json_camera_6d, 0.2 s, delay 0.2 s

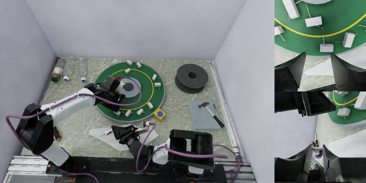R -103 178 781, -50 -67 55, 36 42 84, 26. L -132 82 875, 18 17 97, 89 39 -24, 63. Camera 867, 0 -54 -84
{"right": {"position": [-0.103, 0.178, 0.781], "rotation": [0.789, -0.614, -0.030, 0.357, 0.417, 0.836], "gripper": 0.026}, "left": {"position": [-0.132, 0.082, 0.875], "rotation": [0.421, -0.903, 0.081, 0.888, 0.393, -0.238], "gripper": 0.063}}

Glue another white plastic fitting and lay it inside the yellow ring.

{"right": {"position": [-0.104, 0.178, 0.781], "rotation": [0.790, -0.612, -0.029, 0.355, 0.418, 0.836], "gripper": 0.020}, "left": {"position": [-0.129, 0.085, 0.873], "rotation": [0.440, -0.897, 0.037, 0.869, 0.414, -0.272], "gripper": 0.064}}
